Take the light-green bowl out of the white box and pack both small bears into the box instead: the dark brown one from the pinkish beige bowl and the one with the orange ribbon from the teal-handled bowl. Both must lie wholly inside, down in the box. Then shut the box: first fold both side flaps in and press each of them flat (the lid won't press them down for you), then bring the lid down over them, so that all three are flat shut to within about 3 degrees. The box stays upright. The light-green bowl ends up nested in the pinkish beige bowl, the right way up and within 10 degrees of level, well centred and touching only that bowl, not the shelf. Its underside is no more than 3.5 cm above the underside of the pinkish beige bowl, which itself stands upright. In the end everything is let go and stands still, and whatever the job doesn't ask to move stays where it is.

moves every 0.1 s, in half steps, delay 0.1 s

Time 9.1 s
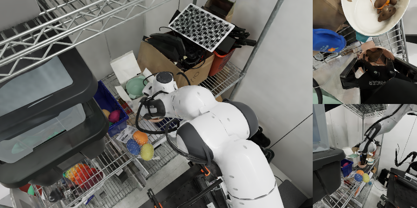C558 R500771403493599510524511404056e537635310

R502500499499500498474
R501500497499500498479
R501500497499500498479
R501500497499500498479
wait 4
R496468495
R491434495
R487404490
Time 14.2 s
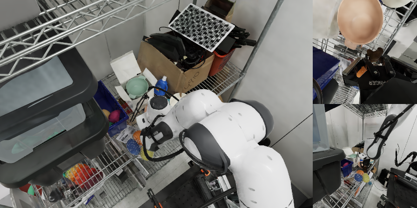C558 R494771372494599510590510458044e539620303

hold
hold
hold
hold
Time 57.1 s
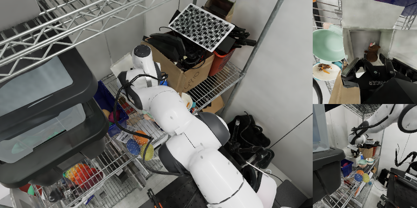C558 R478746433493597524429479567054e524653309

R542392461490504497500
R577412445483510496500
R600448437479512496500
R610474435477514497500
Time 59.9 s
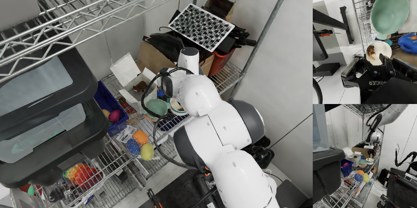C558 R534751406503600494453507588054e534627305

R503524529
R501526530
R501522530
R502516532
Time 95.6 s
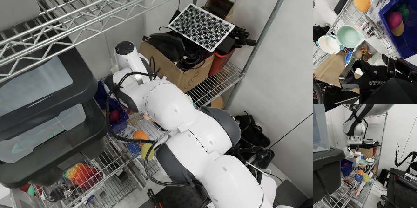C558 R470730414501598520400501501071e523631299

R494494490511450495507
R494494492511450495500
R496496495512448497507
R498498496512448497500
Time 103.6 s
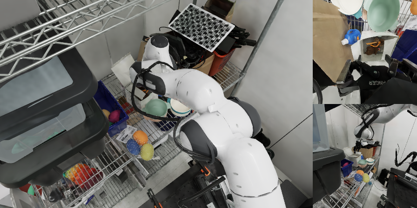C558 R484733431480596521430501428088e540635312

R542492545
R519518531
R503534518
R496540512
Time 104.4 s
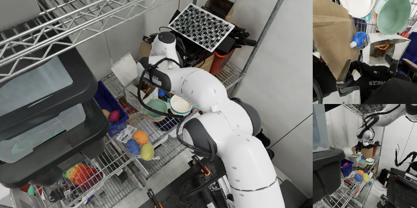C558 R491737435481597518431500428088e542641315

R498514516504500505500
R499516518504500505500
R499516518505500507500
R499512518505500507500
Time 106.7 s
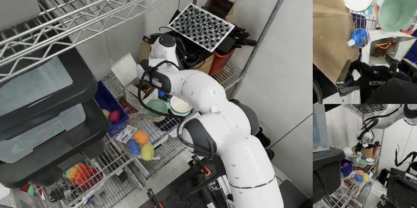C558 R488740437477595521432500427088e542644316

R464480433
R468490429487504505500
R474498431476504514500
R487510443477504514500
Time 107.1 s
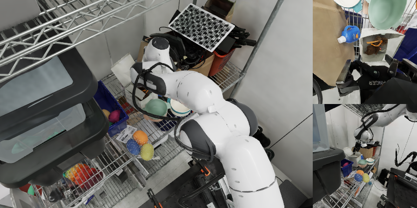C558 R480738431476595519433498426088e540641314

R498516453482504509500
R502520462487502505500
R501520465490502502500
R499520470492500501500
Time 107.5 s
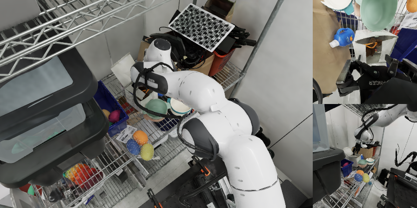C558 R478740427472595514432490428088e541640314

R501520476494500502500
R502522480
R502528480
R502530480
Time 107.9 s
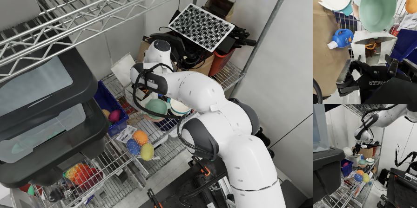C558 R478741427471595514432490428088e541640314

R502530480
R502528480
R500528478
R500528478
R500528478
R500528478
R500528478
R500528478
R499494483498496501500
R499458487504488498500
R490438491509480496500
R485418495514474492500
R476426495519468488500
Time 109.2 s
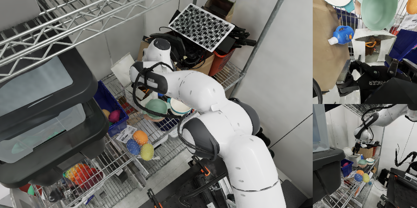C558 R477737428470594515437493423088e541639314

R471444492524462484500
R463464489525458483500
R459476491528456484500
R460480493528456484500
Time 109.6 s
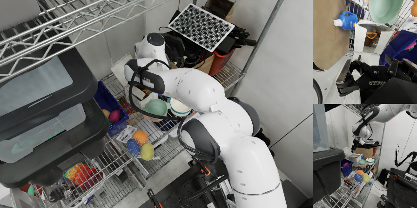C558 R471728429471593522452506412088e540636312

R463480494530458483500
R464480496530458483500
R463480494529458482500
R461480494529456482500
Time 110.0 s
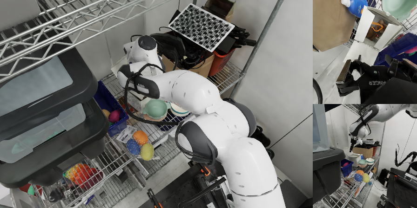C558 R463725430471591530473523406088e537636311

R459480495530456483500
R460482497530456483500
R459484500528456484500
R459486500528456484500
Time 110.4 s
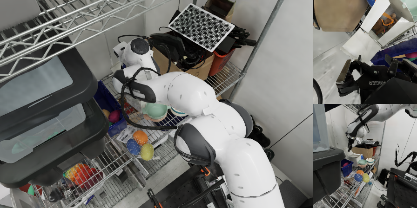C558 R456721431470588537496538408088e535636310

R455484501531456485500
R455484506531458485500
R457488507529460486500
R467494505521470489500
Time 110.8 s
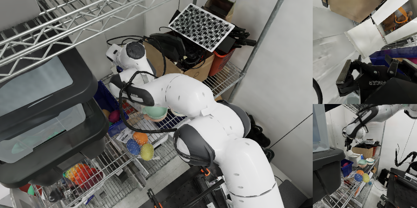C558 R449718431466584543519551416088e534637310

R476504510514482492500
R482512514508490494500
R485514515505494496500
R485516515
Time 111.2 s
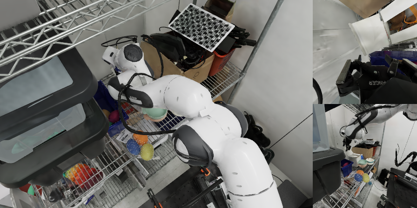C558 R446718432465582545529556422088e533639310

R485518515
R486518512
R487516510
R490512506
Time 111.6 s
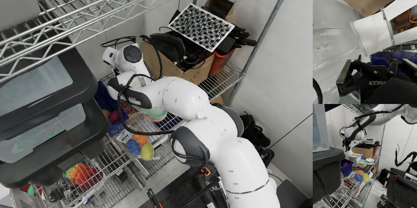C558 R444720434464581546529557423088e532643311

R493508503
R496504500
R497502497
R497502497
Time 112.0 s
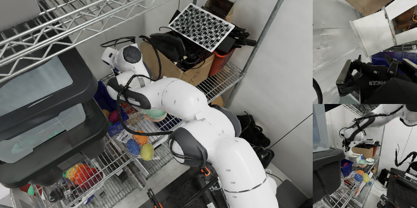C558 R443721435464581546529557423088e531646312

R497502497
hold
hold
hold
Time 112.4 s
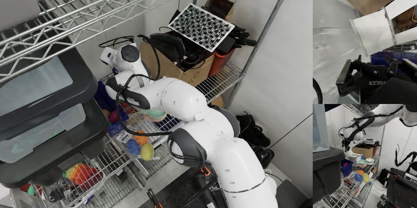C558 R443721435465582546531556423088e531646312

hold
hold
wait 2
R498510505
R493520509
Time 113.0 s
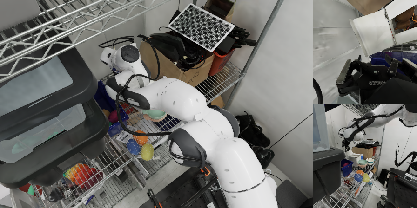C558 R443722435465582546531556423088e531647312

R490526513
R486528514
R486524514
R488516513
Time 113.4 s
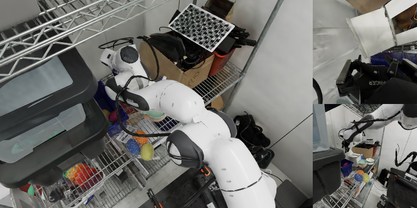C558 R442725436465582545531555423088e530651312

R490512513
R490512513
R491512515
R491514515
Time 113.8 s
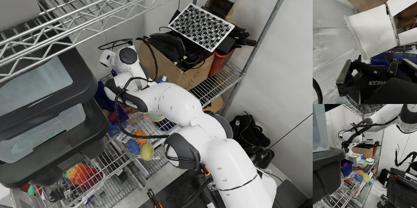C558 R441727437465582545530555422088e529656312

R492512512
R495508509
R496502506
R498500505
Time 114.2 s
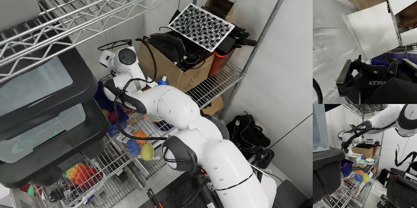C558 R440729438465582545530555422088e528661312

R500498504
hold
hold
hold
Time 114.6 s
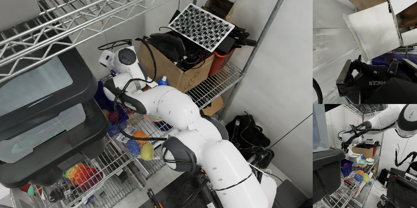C558 R440729439465582546530556423088e527662312

hold
hold
hold
hold
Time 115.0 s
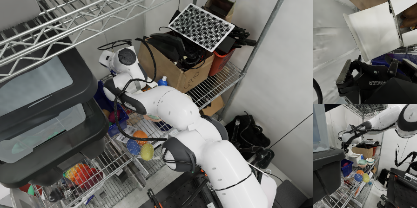C558 R440729439465582546531556423088e527663312

R504502494497500499500
R510506487494500496500
R515508483489500494500
R518510480485500491500
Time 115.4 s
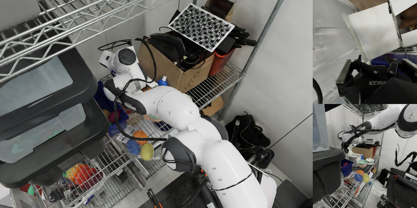C558 R440730438466583545531555423088e527663312

R513502484489500494500
R509494490494500496500
R510492487492500497500
R514492481489500494500
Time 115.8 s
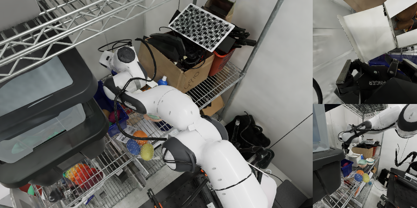C558 R442731437469586541533551420088e527663312

R521486476485500491500
R522478476485500489500
R525474472483500490500
R528474469482500488500
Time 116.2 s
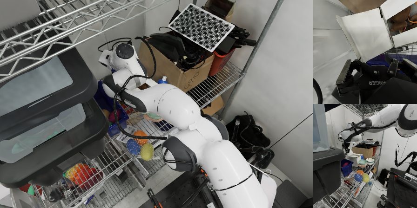C558 R444731434473589537535545418088e527661312

R522480476486500493500
R515488483491500495500
R511494489
R507498491
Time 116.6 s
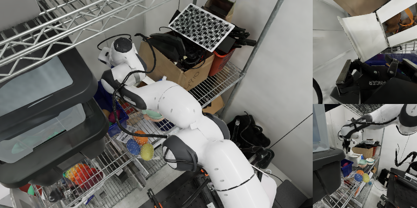C558 R446728432476592532537539416088e528658312

R507498491
R507498491
R507498491
R505500491
R505500491
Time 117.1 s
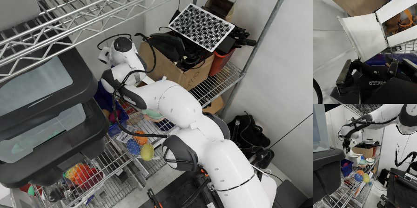C558 R446728432477592532537539416088e528658312

R503502492
R502502495
R501504497
hold
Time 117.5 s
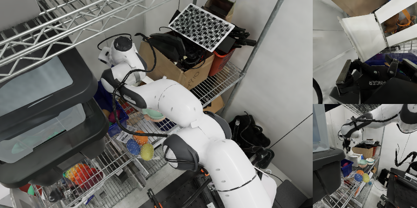C558 R447727431477592531537537415088e528656312

hold
R499502503
hold
R497500503
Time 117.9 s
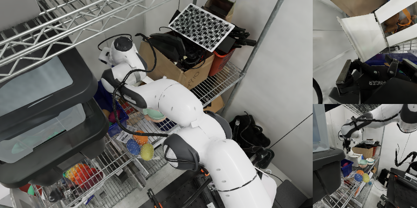C558 R447728431477593530537537415088e528655312

R497500503
R497500503
R504494498498500501500
R510486492495500498500
R518480486491498495500
R523474477488498492500
R527470471487498488500
R529468466484498487500
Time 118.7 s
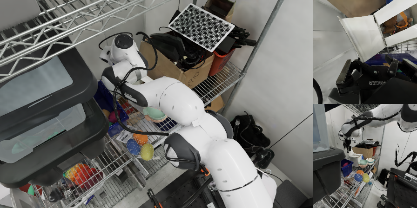C558 R450726430479594528538534414088e529654312

R536468461484496487500
R543468458481496486500
R552474453485494489500
R559480450487494490500
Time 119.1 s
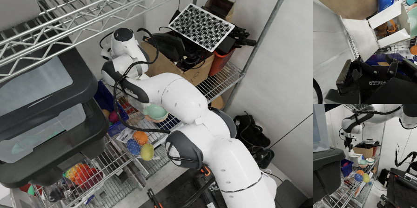C558 R455722426485597521541526412088e530648312

R568488440492492492500
R574492433496490495500
R578502427499488498500
R583510423499488498500
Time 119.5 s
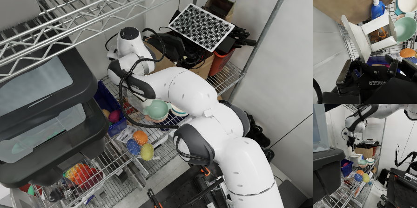C558 R464722421488598517545521413088e535636310

R566506434499490498500
R561516438502490499500
R556524442502488499500
R541520453503490501500
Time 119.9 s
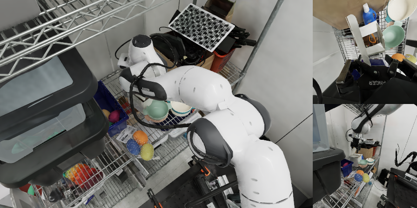C558 R474726414488598516549519415088e542625307

R540532460503490501500
R536542466504490500500
R525534477505492502500
R517538484505494502500
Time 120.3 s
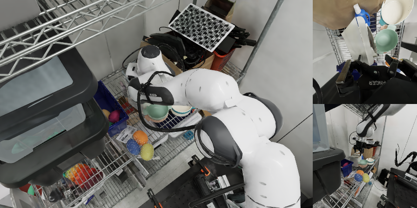C558 R483734407489598515553518417088e546620305

R510534492505496502500
R503532497505496502500
R497518503505496502500
R491516510505496502500
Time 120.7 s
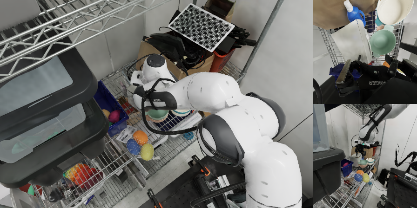C558 R487741403488598514554518418088e547620306

R489516515507496501500
R488518518507498501500
R486516519506498500500
R487514521506498500500
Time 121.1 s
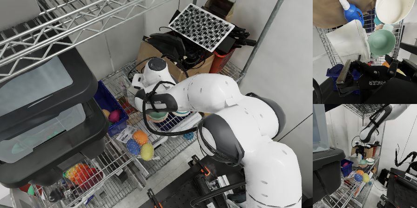C558 R487744402488598514554519418088e547620306

R489518520
R489524520
R489530520
R489532520
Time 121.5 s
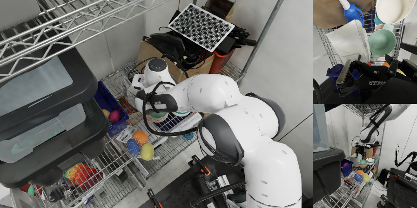C558 R487744402487598515554519418088e547620306

R491532519
R491532519
R491532519
R491532519
R491532519
R491532519
R491532519
R491532519
R492514516
R493498514
R498488520506498500500
R501476528507498501500
R507480553513498505500
R510484576519498509500
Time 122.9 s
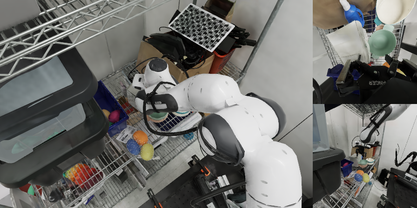C558 R488744403487598516554520418088e548620306

R509490591522498512500
R506500599523498514500
R490506597521496513500
R474508595518496512500
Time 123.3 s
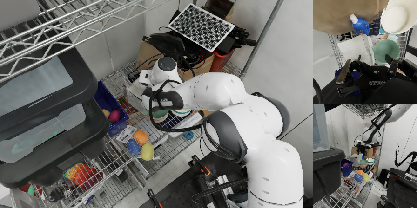C558 R493743412483596524553529420088e550622308

R452506578513498510500
R437504563510498509500
R431500548507498506500
R430498540506498504500
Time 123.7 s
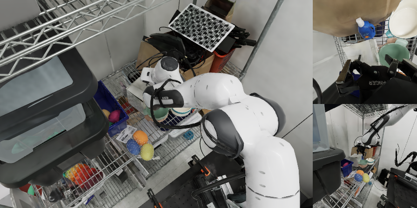C558 R492745418480594527552534422088e551626311

R432496534505498502500
R435496531
R440498529
R446498527
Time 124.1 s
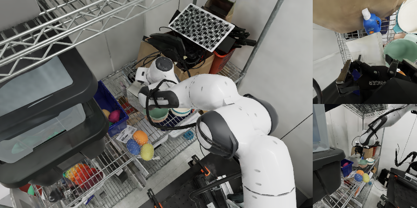C558 R486745419478593529553536423088e549629312

R452498526
R463498526
R466498527
R466498527
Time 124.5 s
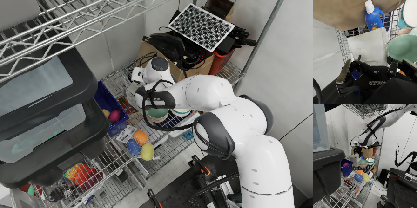C558 R481745419477593528553536424088e546631312

R463498526
R461498527
R468498526
R472496527
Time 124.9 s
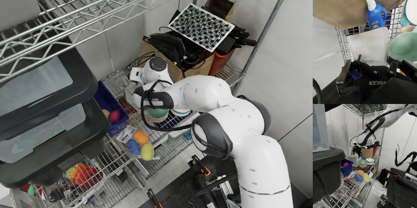C558 R479745420477593528553536423088e546632312

R478496526
R480496525
R480496525
R480496525
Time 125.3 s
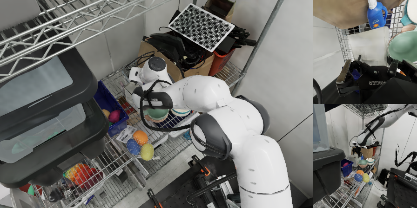C558 R478745420477593528553536423088e545632312

R480494525
R485490526506502500500
R490486523506502500500
R499486518
